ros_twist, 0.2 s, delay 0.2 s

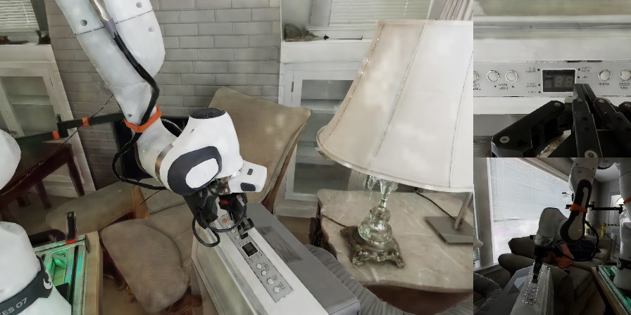R 464 31 297, 21 2 -98, -4 100 1, 0. Camera 240 -461 793, 35 82 -46, 91 -41 -2

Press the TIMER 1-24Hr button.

twist: {linear: {x: 0.013, y: -0.143, z: -0.022}, angular: {x: -0.03, y: 0.01, z: -0.03}}
gripper: {position: 0.000}
